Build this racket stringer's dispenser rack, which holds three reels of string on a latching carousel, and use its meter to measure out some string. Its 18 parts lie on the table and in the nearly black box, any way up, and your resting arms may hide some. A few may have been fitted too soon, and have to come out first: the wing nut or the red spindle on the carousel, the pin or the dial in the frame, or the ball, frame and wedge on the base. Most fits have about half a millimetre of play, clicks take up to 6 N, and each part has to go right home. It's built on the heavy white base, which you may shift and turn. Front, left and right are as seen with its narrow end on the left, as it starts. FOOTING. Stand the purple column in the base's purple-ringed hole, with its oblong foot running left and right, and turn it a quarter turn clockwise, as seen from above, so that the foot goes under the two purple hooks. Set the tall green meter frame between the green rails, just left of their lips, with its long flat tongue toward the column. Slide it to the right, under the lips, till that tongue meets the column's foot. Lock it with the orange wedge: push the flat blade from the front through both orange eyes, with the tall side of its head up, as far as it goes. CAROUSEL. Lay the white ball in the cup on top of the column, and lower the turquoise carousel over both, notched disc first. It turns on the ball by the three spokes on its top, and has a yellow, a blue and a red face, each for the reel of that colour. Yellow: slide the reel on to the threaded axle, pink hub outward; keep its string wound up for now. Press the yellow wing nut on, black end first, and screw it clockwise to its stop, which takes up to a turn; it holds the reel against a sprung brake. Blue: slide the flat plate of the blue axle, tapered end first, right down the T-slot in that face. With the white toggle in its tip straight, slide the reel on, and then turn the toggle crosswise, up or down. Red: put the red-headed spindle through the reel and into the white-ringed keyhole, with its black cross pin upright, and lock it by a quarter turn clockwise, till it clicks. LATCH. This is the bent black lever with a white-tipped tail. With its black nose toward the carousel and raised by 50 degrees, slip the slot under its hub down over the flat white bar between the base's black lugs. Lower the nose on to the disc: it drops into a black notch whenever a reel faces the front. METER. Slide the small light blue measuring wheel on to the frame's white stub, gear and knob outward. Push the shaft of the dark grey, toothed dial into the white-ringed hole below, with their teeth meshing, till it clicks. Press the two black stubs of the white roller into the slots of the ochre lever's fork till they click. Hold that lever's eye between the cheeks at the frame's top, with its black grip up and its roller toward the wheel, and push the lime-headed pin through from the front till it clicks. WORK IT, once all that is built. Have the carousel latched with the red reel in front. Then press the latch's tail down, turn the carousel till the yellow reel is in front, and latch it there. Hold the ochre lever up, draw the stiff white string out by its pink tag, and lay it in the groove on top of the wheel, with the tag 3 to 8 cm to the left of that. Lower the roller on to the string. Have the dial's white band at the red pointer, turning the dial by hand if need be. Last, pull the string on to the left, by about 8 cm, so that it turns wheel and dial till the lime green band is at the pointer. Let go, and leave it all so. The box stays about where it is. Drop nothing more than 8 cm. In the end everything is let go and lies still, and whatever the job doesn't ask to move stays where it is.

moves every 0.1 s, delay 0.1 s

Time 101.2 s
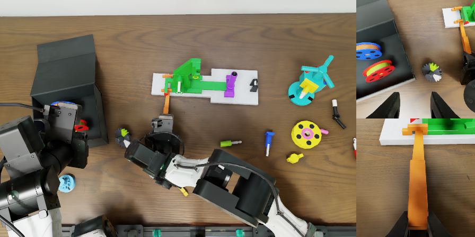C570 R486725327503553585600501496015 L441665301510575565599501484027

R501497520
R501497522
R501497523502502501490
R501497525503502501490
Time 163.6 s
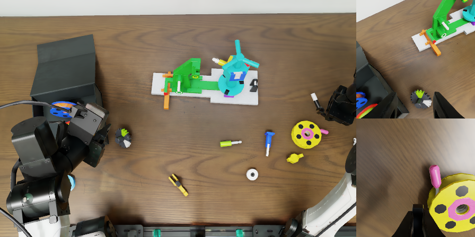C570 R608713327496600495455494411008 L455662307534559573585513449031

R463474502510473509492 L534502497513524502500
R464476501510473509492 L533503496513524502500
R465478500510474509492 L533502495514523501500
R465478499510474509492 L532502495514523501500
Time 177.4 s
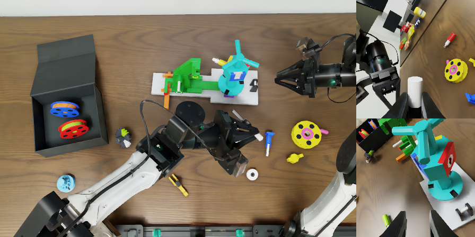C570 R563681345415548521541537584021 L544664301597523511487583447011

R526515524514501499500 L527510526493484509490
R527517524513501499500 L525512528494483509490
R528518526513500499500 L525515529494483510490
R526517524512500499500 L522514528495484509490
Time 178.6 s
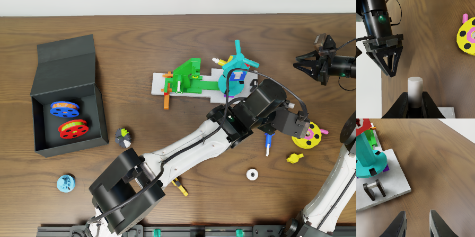C570 R585700368419545538544504590021 L568680326572556542486571431011

R506499501503500501500 L512521534500485509490
R506499501503500501500 L508524535501485510490
R506501500 L505525537501485511490
R505503499 L503524537501486511490
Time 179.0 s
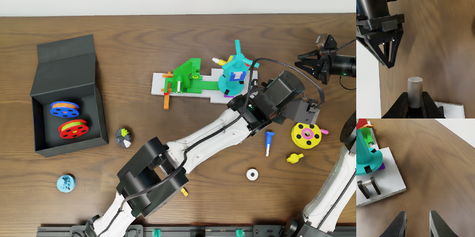C570 R586700369419545539544501590021 L573686336559563550486570429011

R504503499 L499527538502486512490
R502501499 L496528540503485513490
R500501499 L493526536503486512490
L488529533503487512490
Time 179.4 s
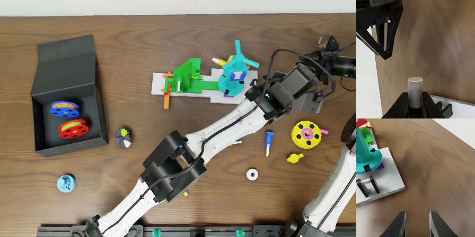C570 R587701369419543540544500590021 L575694345544569557484569429011

L484528529503488511490
R500502499 L483526528503488510490
R500502499 L482524525503489509490
R500502499 L482522521502491507490
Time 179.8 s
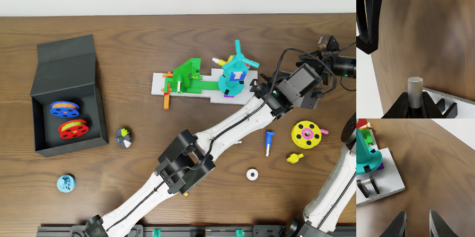C570 R587700369419543540544500590021 L574701351532572562482568429011

L482519517502493505490
L484517514501494504490
L484518512500495504490
L484522510499495505490
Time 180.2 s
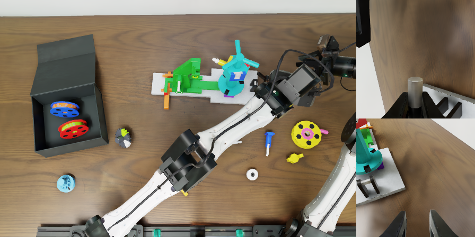C570 R587701369419543540544500590021 L572704354526571565483570431011

L484525509499495505490
L484527509499495505490
L484527509498495505490
L485525508498496505490
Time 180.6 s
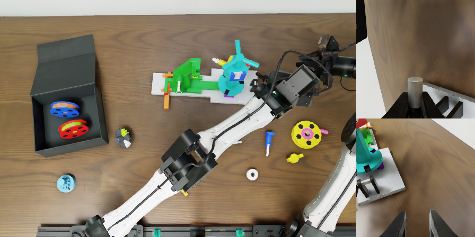C570 R587701369419543540544500590021 L572705355525571567483571431011

L486522508498496504490
L487517507498496503490
L487515507498497503490
L487515508498497503490
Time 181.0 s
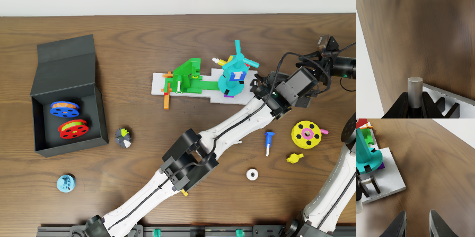C570 R587701369419543539544501590021 L571708355523571566482570431011

L487515508498497503490
L488514506499497503490
L492511503499498502490
L497507499
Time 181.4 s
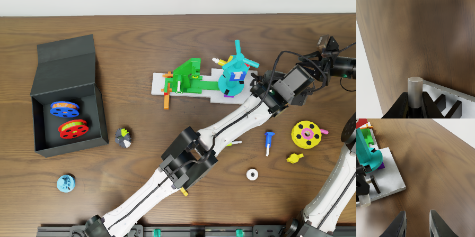C570 R587701369419543539544501590021 L568711357520572566483569430011

L500502499
hold
hold
L502499499
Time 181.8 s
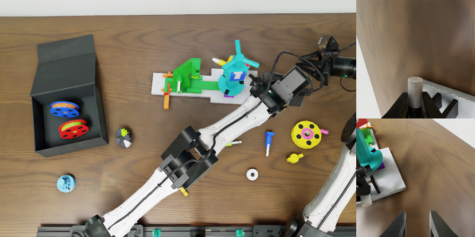C570 R587701369419543539544501590021 L567712357519573566482568429011

L502497500
L502498500
L502497500
L502497500
L502498500
L501497500
L501498500
L501498500
L501498499
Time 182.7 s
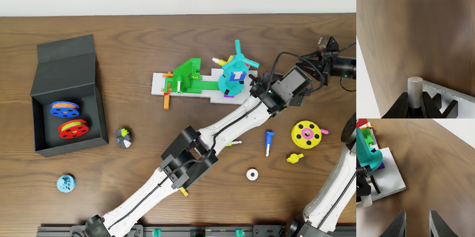C570 R587701369419543539544501590021 L568712357519573566483569429011

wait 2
L498501502
L496503503501500499490
L496505503502501499490
L493503500
L493495501
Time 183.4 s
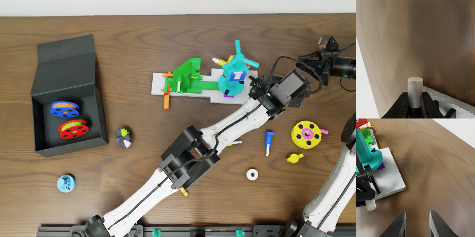C570 R587701369419543539544501590021 L568715357520571568484570431011

L494495501
L495493502
L496492501
L497491501
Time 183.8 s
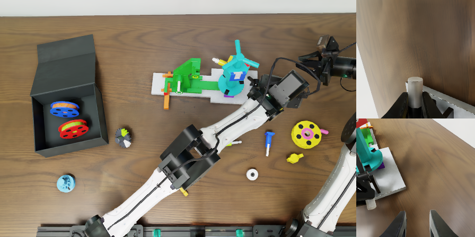C570 R587701368419543539544501590021 L567716357519571567483570431011

L499488501
L499488502
L499489502
L499490502
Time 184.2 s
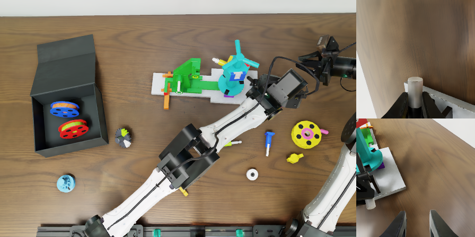C570 R587701368419543539544501590021 L567716357520572566482569430011

L499494501
hold
hold
L500503500
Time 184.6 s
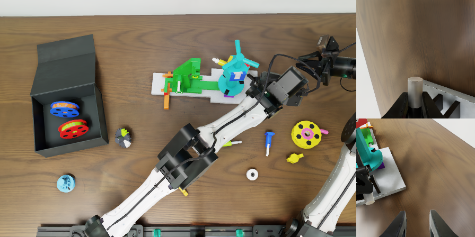C570 R587701368419543539544501590021 L567713358521571567483570431011

L500503499
L500503499
L501503499
L501502499
L501502500
L501502499
L501502499
L501502500
L501502500
L501502500
hold
L506503494500502500490
L511503489500503500490
L513504487500504500490
L512504488500504499490
L508504491
L503504495499502500490
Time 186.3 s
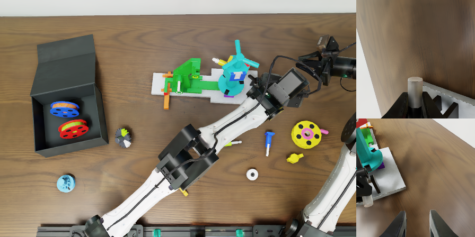C570 R587701368419543539544501590021 L568714357521571567482571431011

L500500499
L499499502499500499490
L498499503
L498499503499499499490
L498498503
L499498503
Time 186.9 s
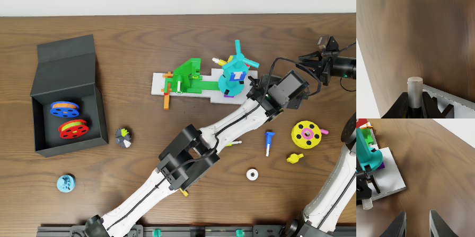C570 R587701368419543539544501590021 L568714356521571567481570431011

L499498503
L500498504
L500498504
L500498504
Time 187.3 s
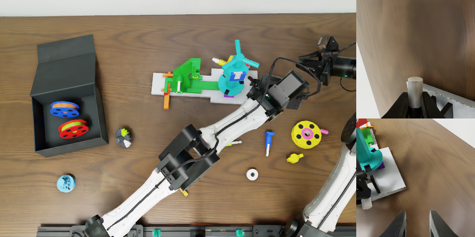C570 R587701368419543539544501590021 L567714356521572567481570431011

L500499503
hold
hold
L502501499
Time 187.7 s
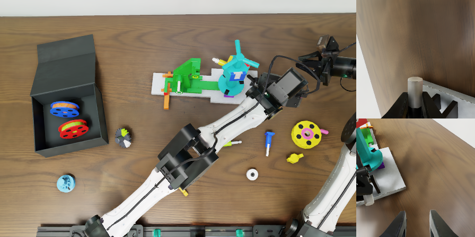C570 R587701368419543539544501590021 L566714357520571567482570431011

L502501499
hold
hold
L501502499
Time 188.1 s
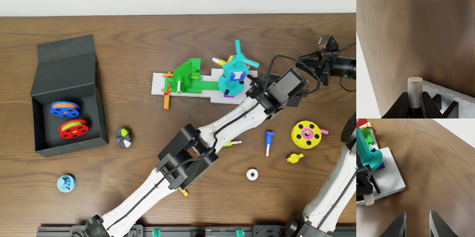C570 R587701368419543539544501590021 L567713357521571567483570431011

hold
L500502500
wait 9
L501503499500501500490
L503504498
L501514497499501501490
L499522496498501503490
L498525495498501504490
L497528495497501504490
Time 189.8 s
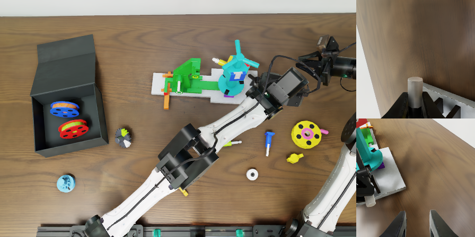C570 R587701368419543539544501590021 L568714358522570568484571432011

L497527494497501504490
L497517495498501503490
L498506496499501502490
L498507495
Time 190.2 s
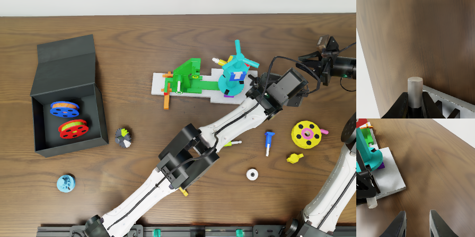C570 R587701368419543539544501590021 L568714358522570568484571432011

L498507495
L498507495
L498507495
L498507495
L497507496
L497507496
L497507496
L497507496
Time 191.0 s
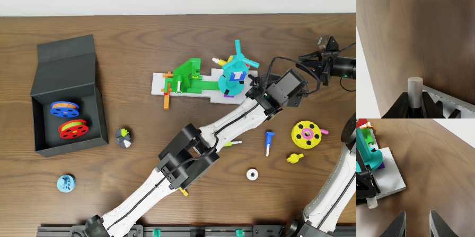C570 R587701368419543539544501590021 L568714358522570568483572432011

L497507497
L497507497
L497506498
L497506498
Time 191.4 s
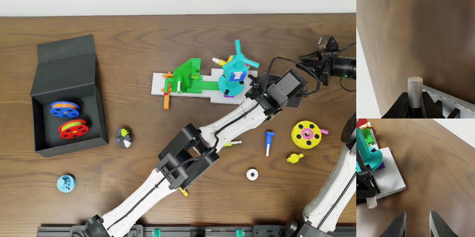C570 R587701368419543539544501590021 L568714358522570568483572432011

L503492501501500498490
L509478504503500496490
L506481502502500497490
L504484502501500498490
L504486502
L503488501501500498490
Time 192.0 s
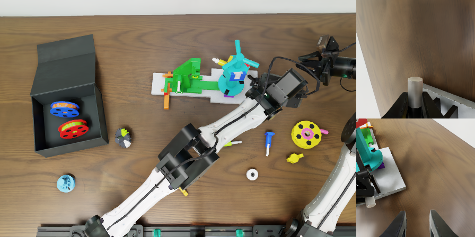C570 R587701368419543539544501590021 L567714357522571567482571432011

L501491500500500499490
L499493499499500500490
L500492499
L501491499
L503489501
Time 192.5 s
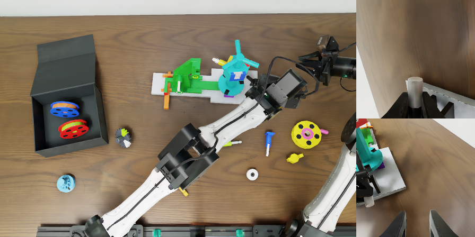C570 R587701368419543539544501590021 L566715357520572566481569431011

L503489501
L503489501
L503489501
L504489501
L504489501
L504488502502500497490
L504489502502500497490
L503490501
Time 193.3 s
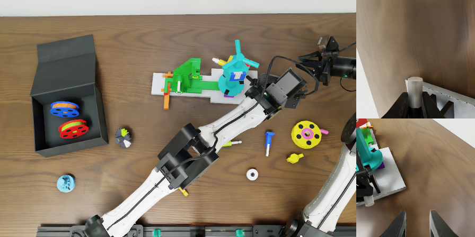C570 R587701368419543539544501590021 L566715357520572566481569430011

L503491501
L503491501
L503491501
L503491501
L503491501
L503492501
L502493501
L501497501
hold
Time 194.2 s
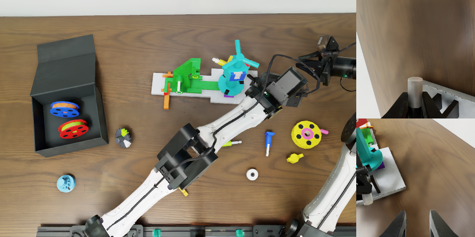C570 R587701368419543539544501590021 L567713357522571567482570431011

L499504499
L499504499
L499504499
L499504499
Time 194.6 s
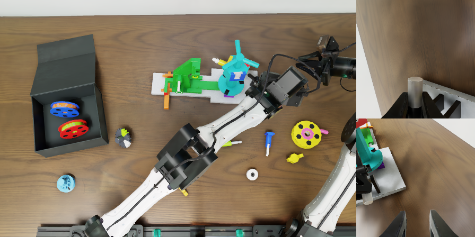C570 R587701368419543539544501590021 L567712357523571567483571431011

L499504499
L499504499
L500504499
L501505498
L501505499
L500505499
L499505500
L499505500
L499505500
L499505501
L499505500
L499504500
L499505501
L499504501
L499504500
L499504500
L499504501
L499504500
L499503500
L499503500
L500503500
L500503500
L500503500
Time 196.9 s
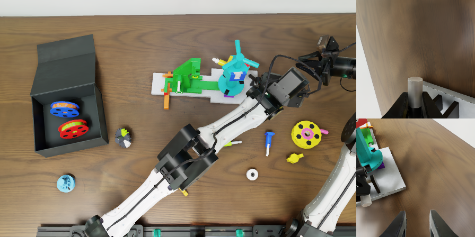C570 R587701368419543539544501590021 L568712357522571567482570431011

L500503500
hold
hold
hold
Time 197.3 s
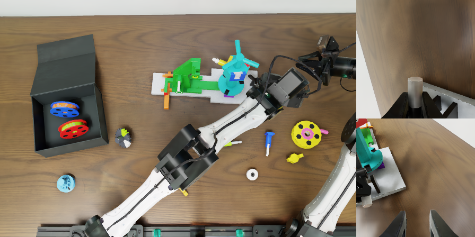C570 R587701368419543539544501590021 L568713357522571567482570431011

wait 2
L498501502
L496503504500499500490
L496504504
L496504504
L496503504
L496503504
L496502504
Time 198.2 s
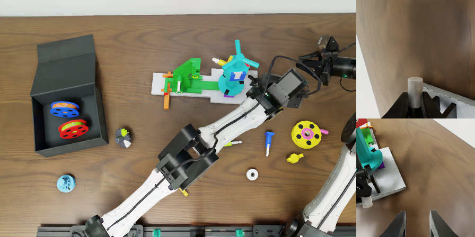C570 R587701368419543539544501590021 L567713357522571567482570431011

L497503502
L498503501
L497504500
L497504500
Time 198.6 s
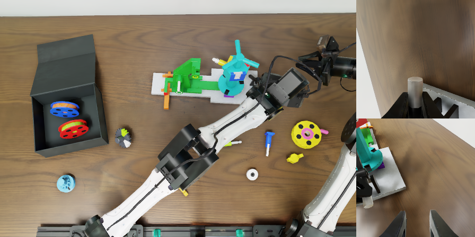C570 R587701368419543539544501590021 L568713357523571567482571431011

L497504500
L498501500
hold
hold
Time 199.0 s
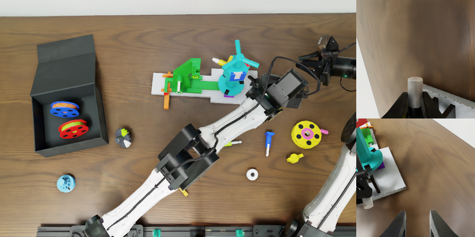C570 R587701368419543539544501590021 L567714357522571567482570431011

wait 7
L498509501499499501490
L496517502498499502490
L495519502
L496522501
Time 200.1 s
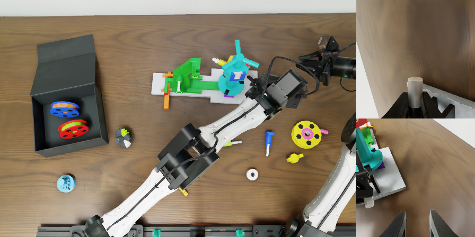C570 R587701368419543539544501590021 L567715357521572566482570431011

L496523501
L497511502499499501490
L498498503500499500490
L498494503
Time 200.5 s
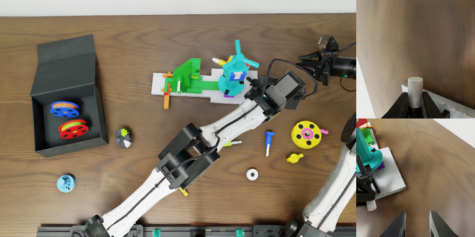C570 R587701368419543539544501590021 L567718357522572566482570431011

L498494503
L498494504
L498494504
L498494504
L498494503
L498495504
L498495504
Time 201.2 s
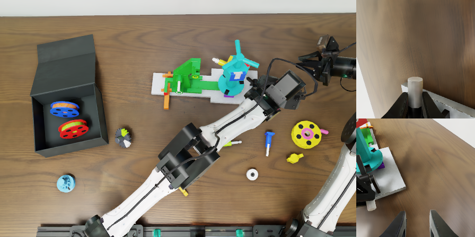C570 R587701368419543539544501590021 L567717357522572566482569430011

L498495503
L498497503
L498497503
L498497503
L498497503
L499497503
L499497503
L499498502
L499498502
L499498502
L499498502
L499498502
L499499502
L499499502
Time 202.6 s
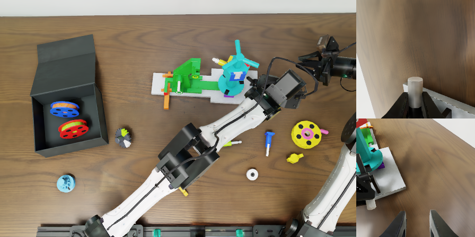C570 R587701368419543539544501590021 L567717357522572566482569430011

L499499502
L499499502
L499499502
L506500494501502500490
L512501487501503501490
L512502486501503501490
L511504486501503501490
L510508486499504501490
L508512488498504501490
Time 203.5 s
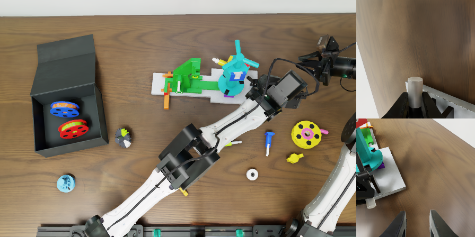C570 R587701368419543539544501590021 L567716357520571568482571432011

L506515490497504501490
L504517492497503501490
L502519493497503501490
L501520494497503501490
L500522495497502501490
L501519495497502501490
L502516496497502500490
L502516496498503500490
L502516496498503500490
L501516496497503500490
L501516496497503500490
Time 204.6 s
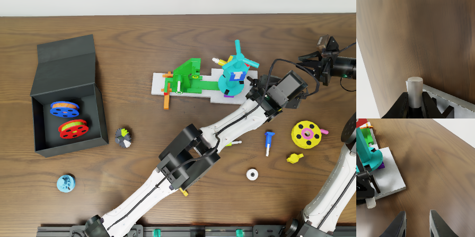C570 R587701368419543539544501590021 L567716357520570568482571432011

L502516495497503500490
L502516495497503500490
L502516495497503500490
L501516496497503500490
L504517492497503500490
L506519490497504501490
L506519489497504501490
L507520488496504501490
L508522486496505501490
L508523486496505501490
L507524486496505502490
L506525487496504502490
L505526489495504502490
L505526489496504502490
L505525489496504501490
L505525488496504502490
L505526488496504502490
L505526488496504502490
L505526488496504502490
L505526488495504502490
L505526488495504502490
L508527485495505502490
L510527482495506502490
L509527482495506502490
L510528480494506502490
L511529478494507503490
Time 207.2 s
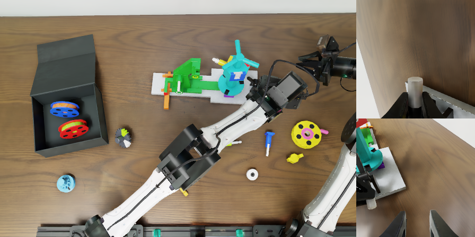C570 R587701368419543539544501590021 L567716357520570569483571432011

L512528477494507503490
L512529476494507503490
L512529475493507502490
L511529476493507503490
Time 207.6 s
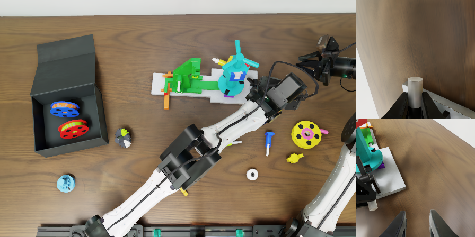C570 R587701368419543539544501590021 L567718357519570569482571432011

L510530476493506503490
L511529476493506503490
L511527476493506502490
L511527476493506502490
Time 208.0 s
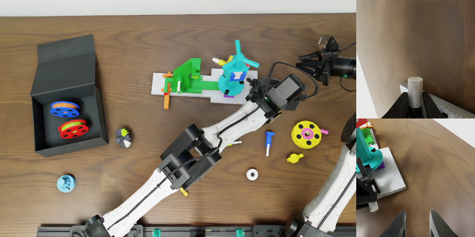C570 R587701368419543539544501590021 L567719357519570569481571432011

L511527476493506502490
L511527476493506502490
L511527476493506502490
L509526479493506502490
L508525480493505502490
L507525480494505502490
L507524481494505502490
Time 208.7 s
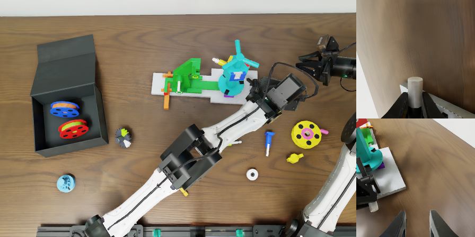C570 R587701368419543539544501590021 L567719357519570569481571433011

L507524481493505502490
L507524481493505501490
L507524481493505501490
L504504492495503495490
L501484503498502489490
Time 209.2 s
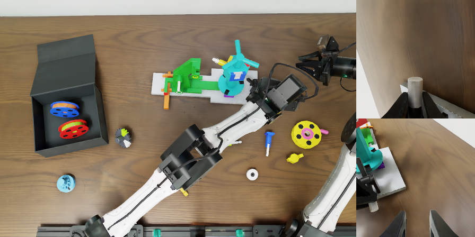C570 R587701368419543539544501590021 L567719357518570570480572433011

L501483502497502485490
L502484501495502483490
L504483499495502482490
L504483498495502482490
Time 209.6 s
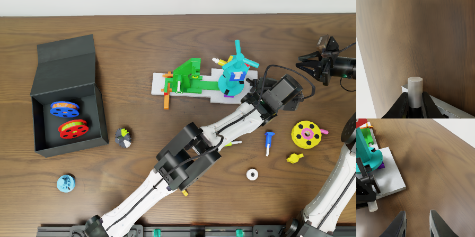C570 R587701368419543539544501590021 L567718357525567570486574434011

L504483498495502482490
L504482498495503482490
L503482498495503482490
L503481498495503481490
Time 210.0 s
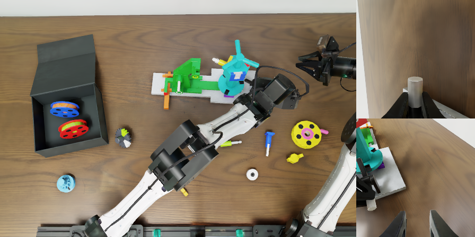C570 R587701368419543539544501590021 L567717357534564569496574433011

L503478498495503481490
L503475498495503481490
L503481498495503486490
L503486498496503491490
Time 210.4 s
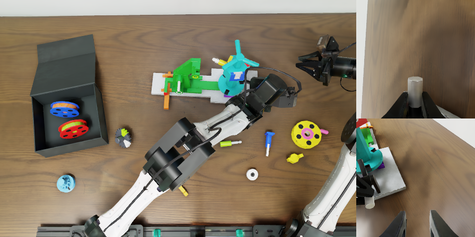C570 R587701368419543539544501590021 L567716357543560568505574432011

L503490498496503494490
L502493498496502495490
L502496498496502495490
L502498497496503495490
L502500497496503496490
L501500497496503496490
L501500497496503496490
L502500497496503496490
L501500497496503496490
L501500497496503496490
L501500497496503496490
L501500497496503496490
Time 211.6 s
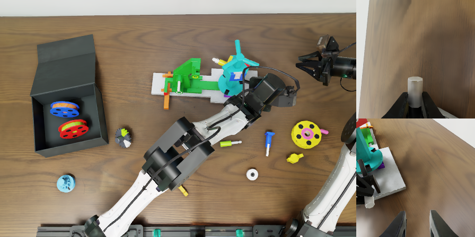C570 R587701368419543539544501590021 L567715357544559567508573432011

L501500497496503496490
L500493502499501497490
L498487506502499498490
L498487506502499498514
L498487506502499498514
L498487506502499498511
L498486507502499498500
L498485507502499498500
